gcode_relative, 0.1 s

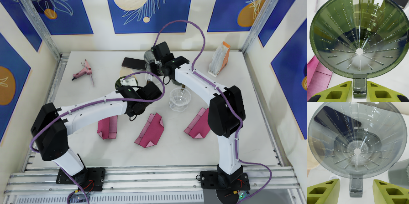R 481 -12 172, 66 22 -72, 32 -95 1, 36. L 311 105 159, 65 26 -72, 36 -93 -2, 13. Camera -124 -14 851, 52 2 -86, 3 -100 -1

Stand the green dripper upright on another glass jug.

T1 G91 G1 X0.0 Y0.0 Z0.0 A0.0 B0.0 C0.0 S36.8
T2 G91 G1 X2.7 Y1.2 Z1.9 A-0.1 B0.0 C-0.5 S0.0
